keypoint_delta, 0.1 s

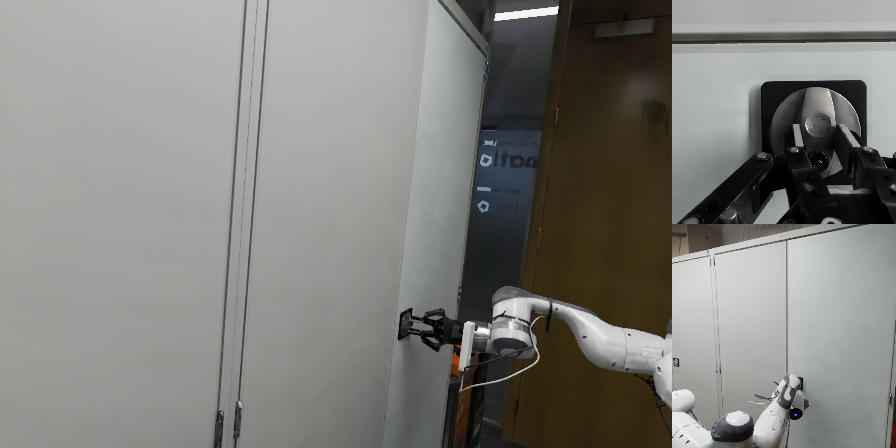R 270 410 1295, -97 -1 25, 1 -100 0, 29. Camera 652, 1 9 100, 100 -9 0

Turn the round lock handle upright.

R497498501501476502500533500
